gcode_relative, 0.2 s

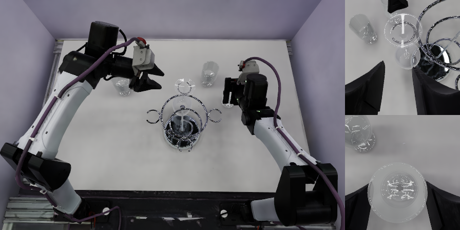R 450 -267 103, 81 6 -58, 8 -100 0, 68. L 398 16 281, 1 -93 -37, -100 2 -8, 36. Camera 71 -37 850, 35 2 -94, 2 -100 -1

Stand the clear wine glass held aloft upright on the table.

T1 G91 G1 X0.0 Y0.0 Z0.0 A0.0 B0.0 C0.0 S50.5
T2 G91 G1 X-0.3 Y0.1 Z0.2 A0.0 B0.0 C0.0 S36.2
